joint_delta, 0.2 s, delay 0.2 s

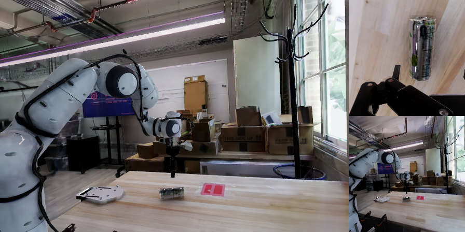R joints -44 39 28 -100 -18 132 -119, 618 -208 133, -2 7 -100, -95 -31 0, 87. Camera -313 -539 501, 95 31 -5, 30 -95 -7

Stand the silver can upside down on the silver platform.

R517563479524475536514487
